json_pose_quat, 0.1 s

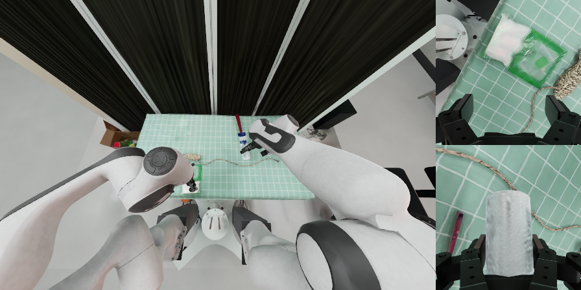R 467 -165 116, -14 42 -90, -50 75 43, 43. L 271 124 259, -1 0 -100, 83 55 -1, 75. Camera 216 -4 860, 35 1 -94, 6 -100 1
{"right": {"position": [0.467, -0.165, 0.116], "rotation": [0.010, 0.269, -0.936, -0.226], "gripper": 0.043}, "left": {"position": [0.271, 0.124, 0.259], "rotation": [0.002, -0.473, -0.881, 0.003], "gripper": 0.075}}

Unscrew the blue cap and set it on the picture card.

{"right": {"position": [0.428, -0.141, 0.123], "rotation": [-0.069, 0.355, -0.894, -0.264], "gripper": 0.003}}
